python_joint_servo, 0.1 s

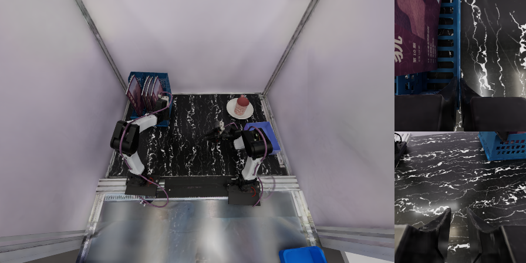R joints 14 106 29 67 -73 -6, 279 -68 106, 5 100 -4, 100 -5 -4, 23. L joints -15 102 62 -4 -11 -10, 446 217 90, 74 0 -67, 0 -100 0, 3. Camera -189 -31 975, 50 2 -86, 5 -100 1
right.servo_j([0.238, 1.843, 0.514, 1.170, -1.275, -0.113])
right.gripper.move(0.023)
left.servo_j([-0.266, 1.772, 1.090, -0.074, -0.191, -0.170])
left.gripper.move(0.003)

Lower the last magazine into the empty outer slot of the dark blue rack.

left.servo_j([-0.258, 1.777, 1.093, -0.103, -0.171, -0.155])
left.gripper.move(0.000)
